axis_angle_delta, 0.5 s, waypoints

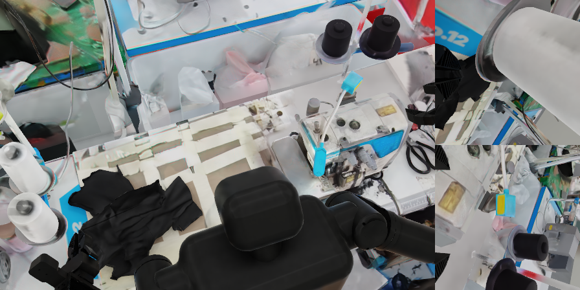R 265 -549 299, 72 39 -57, 48 -88 0, 94. L 262 385 151, 89 -11 -44, 13 -87 47, 9. Camera -251 197 1327, 48 -18 -86, -35 -94 0

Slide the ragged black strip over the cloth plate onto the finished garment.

left position: 1.3 5.6 -6.1; rotation: 0.92 0.35 0.16 1.8; gripper: 0.0
